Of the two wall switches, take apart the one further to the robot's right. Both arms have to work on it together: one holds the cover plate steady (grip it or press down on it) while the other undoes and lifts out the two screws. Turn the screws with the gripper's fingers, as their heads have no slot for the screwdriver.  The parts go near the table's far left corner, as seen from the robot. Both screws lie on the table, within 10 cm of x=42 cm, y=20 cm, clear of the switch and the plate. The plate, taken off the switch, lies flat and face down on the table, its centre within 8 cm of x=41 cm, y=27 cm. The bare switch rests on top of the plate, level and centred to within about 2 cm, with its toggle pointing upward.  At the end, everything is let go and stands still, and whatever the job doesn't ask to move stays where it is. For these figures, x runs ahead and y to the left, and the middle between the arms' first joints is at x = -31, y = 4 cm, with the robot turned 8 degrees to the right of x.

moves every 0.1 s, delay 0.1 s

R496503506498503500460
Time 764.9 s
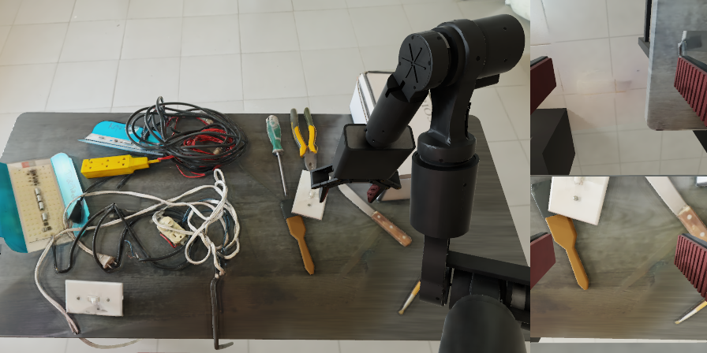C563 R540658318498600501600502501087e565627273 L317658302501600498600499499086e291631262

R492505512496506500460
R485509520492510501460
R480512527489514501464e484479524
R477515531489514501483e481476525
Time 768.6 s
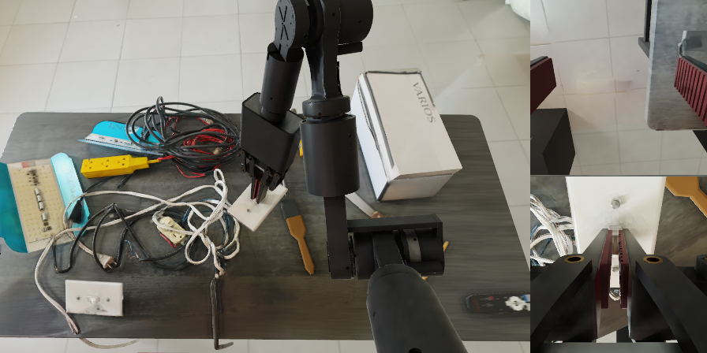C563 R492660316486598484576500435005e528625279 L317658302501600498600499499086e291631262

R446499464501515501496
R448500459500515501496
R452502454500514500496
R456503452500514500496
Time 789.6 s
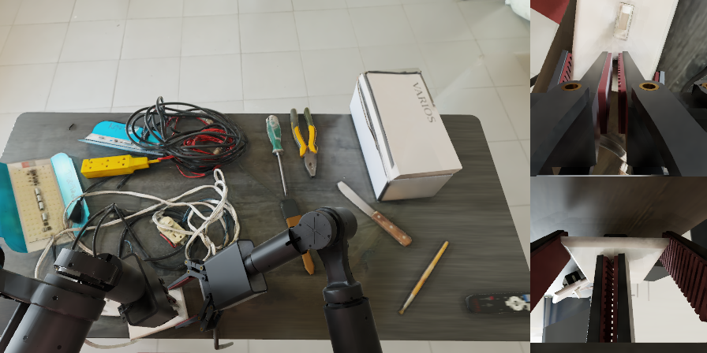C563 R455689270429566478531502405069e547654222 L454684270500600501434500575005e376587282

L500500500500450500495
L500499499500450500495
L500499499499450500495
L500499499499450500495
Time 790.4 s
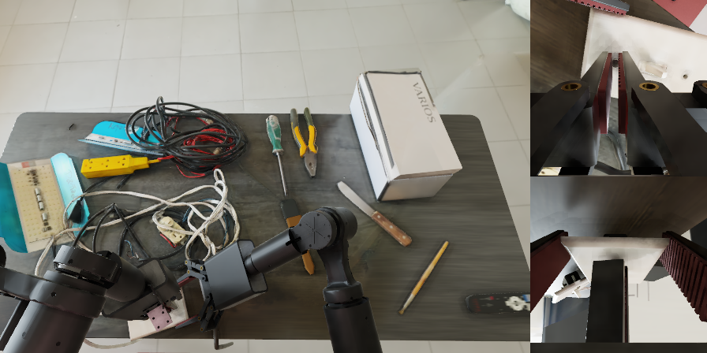C563 R455689270429567478531502405069e547654222 L455684271498600500428499431005e375589282

L501500499500461499495
L501500499500470499495
L501501500500485500514e501494501
L502501500500498500509e501491502
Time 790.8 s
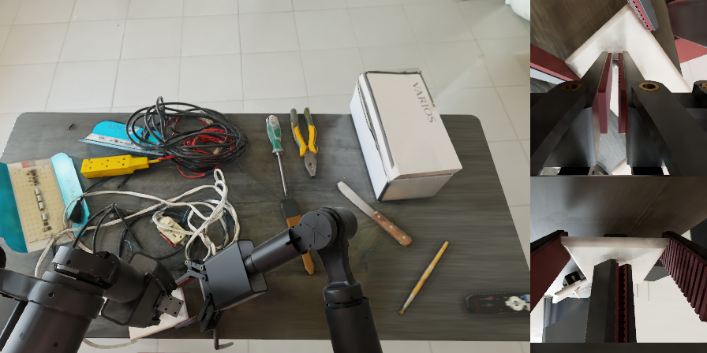C563 R455689270429567478531502405069e547654222 L454684271498600500466499406006e375590281

L502502500500500499507
L500503500
L500502500500500500487
L500501500500500500487
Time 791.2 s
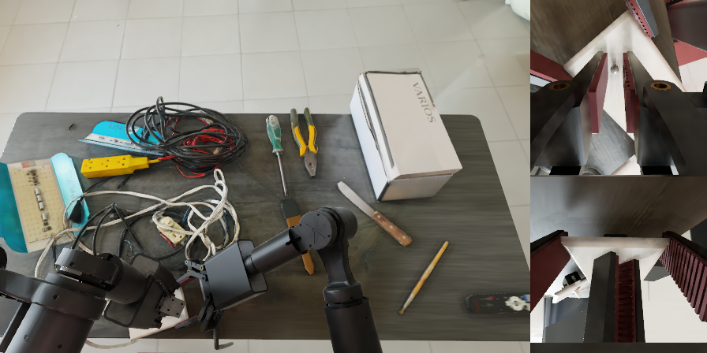C563 R455689270429567478531502405069e547654222 L455684270499600500466499406007e376589282

L500501500500500500493
L500501501500500500495
L500501500500500500495
L500500501500500500495
L500500501500488500495
L500501500500476500495
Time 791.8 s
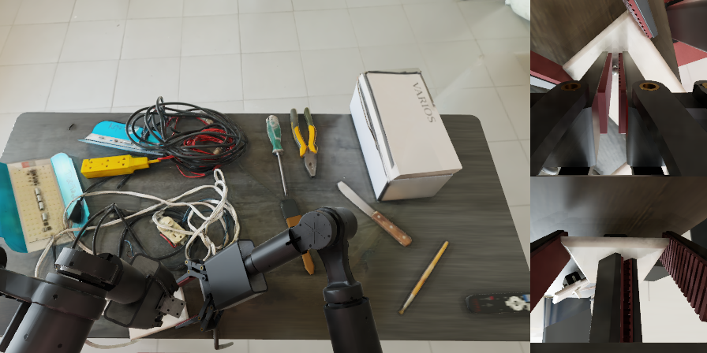C563 R455689270429567478531502405069e547654222 L455684270499600499474499404005e376589282

L499500500500462500495e501496501
L499500501500449500495e500497501
L500499501500448500495
L500499500500448500495
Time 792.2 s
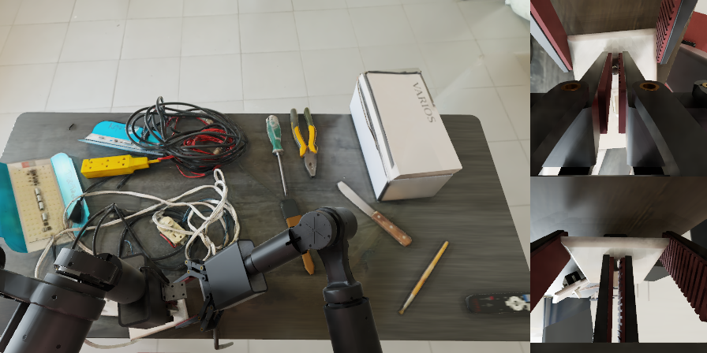C563 R455689270429567478531502405069e547654222 L455684271500600499544499410005e375588282

L499500500500448501495
L499500500500448501495
L500500499500448500495
L500499499500449500495
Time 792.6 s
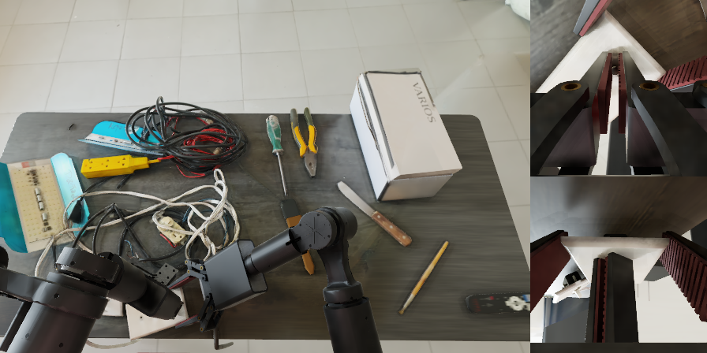C563 R455689270429567478531502405069e547654222 L454684272499600500596500472005e376590281

L500499499500458500495
L500500499500468500495
L500497500500484500495
L500493500
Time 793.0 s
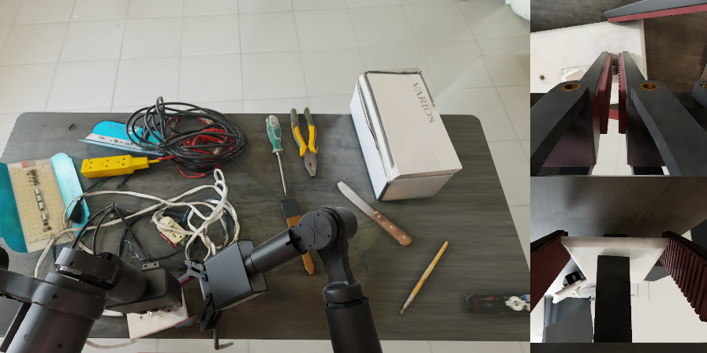C563 R455689270429567478531502405069e547654222 L453684272500600500598501522005e376590281

L500489500e500486504
L500487500e500483505
L500487501
L500487501
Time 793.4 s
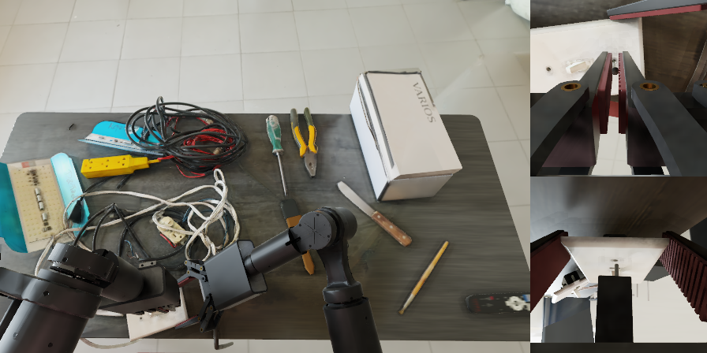C563 R455689270429566478531502405069e547654222 L453679271500600499598501521005e376587282

L500492500
L500498500
hold
hold
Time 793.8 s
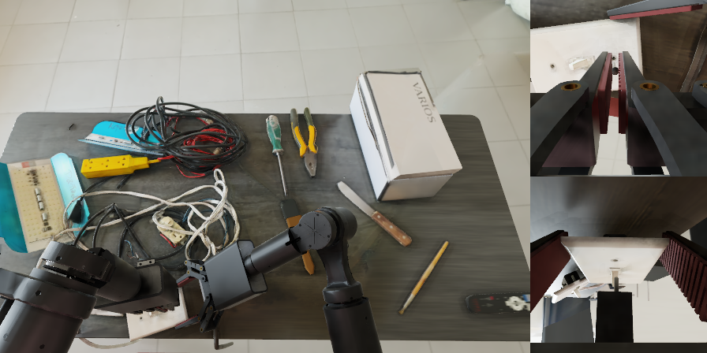C563 R455689270429566478531502405069e547654222 L453678271499600500598501521005e376585283

L498490499
L496480499
L487469508502501500495
L479462516504502500495
L467475535509505499495
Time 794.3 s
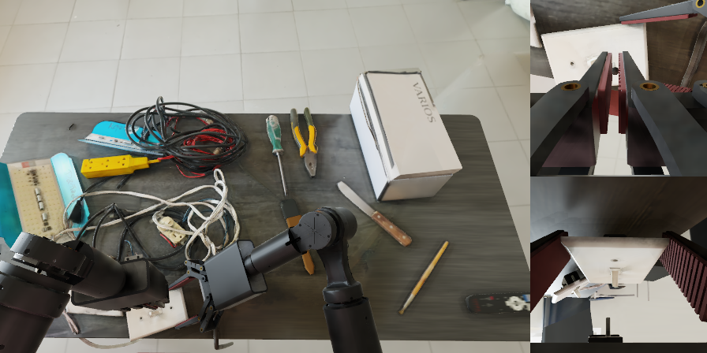C563 R455689270429566478531502405069e547654222 L448666274499600502598501520005e370581287

L459490551513507499495
L454498558513507500495
L454500558513507500495
L454500558513507499495
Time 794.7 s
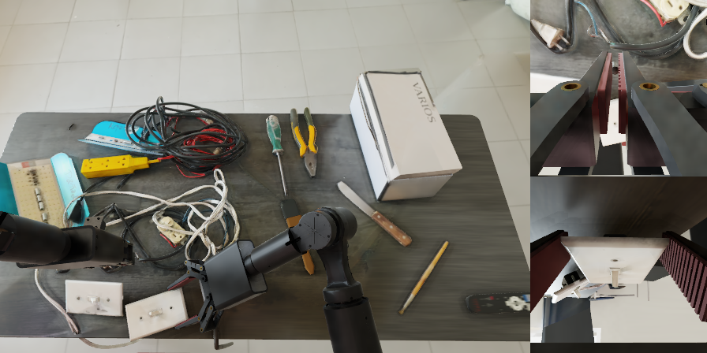C563 R455689270429566478531502405069e547654222 L431663296502598521600496508005e353578295

L454500557513507499495
L453500557513506500495e443512507
L453500556513506500495e442515502
L452502555513506500495
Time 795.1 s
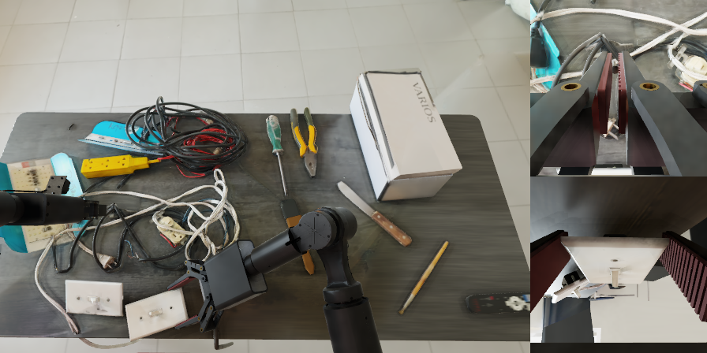C563 R455689270429566478531502405069e547654222 L413662320506592539600495495005e329580298

L453501555513507499495
L452500557513507499495
L451501556513506500495e437514482
L450501556513506500495e440516477
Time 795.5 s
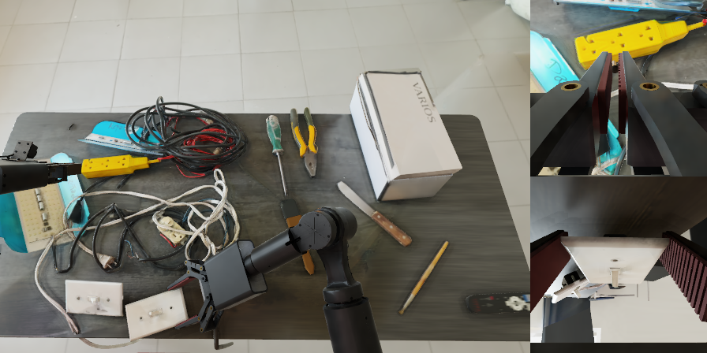C563 R455689270429566478531502405069e547654222 L395662344513582555598497482005e304582294

L451502555513506499495
L451508555513505500495
L453514554512506500495
L468534540508504500495e477520479
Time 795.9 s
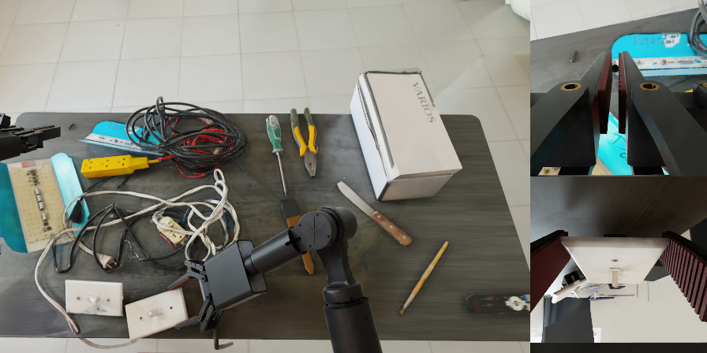C563 R455689270429566478531502405069e547654222 L379663367522570568596498471005e285587285

L482552526504502500495e496533487
L495552511
L500541504
L500528502
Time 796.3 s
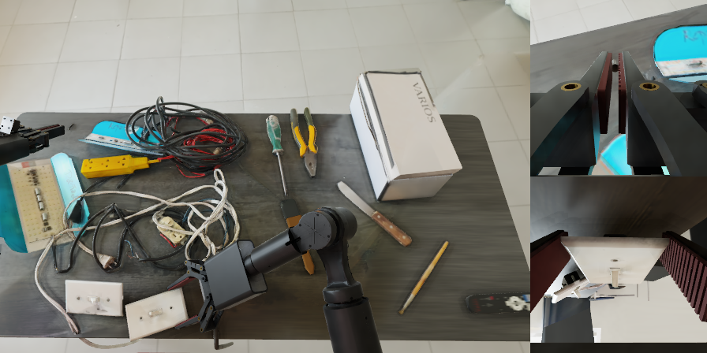C563 R455689270429566478531502405069e547654222 L373682375522567571595500470005e282595280

L501519500
L501511499500500501514
L500504499500500501512
L501501499500500500510
